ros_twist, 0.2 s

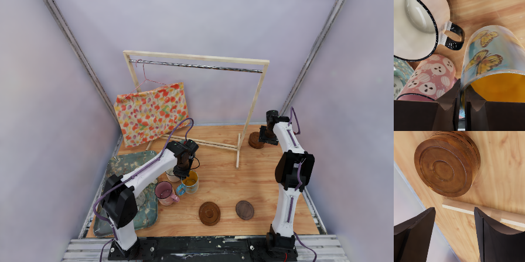R 532 -380 126, 32 -24 -92, -87 31 -39, 51. L 284 89 134, 21 0 -98, -31 -95 -6, 6. Camera -55 1 873, 66 1 -75, -1 -100 -3

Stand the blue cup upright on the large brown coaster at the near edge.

right_twist: {linear: {x: -0.131, y: 0.028, z: 0.059}, angular: {x: 0.08, y: 0.00, z: 0.17}}
right_gripper: {position: 0.052}
left_twist: {linear: {x: 0.002, y: -0.093, z: 0.055}, angular: {x: 0.01, y: 0.00, z: -0.30}}
left_gripper: {position: 0.000}
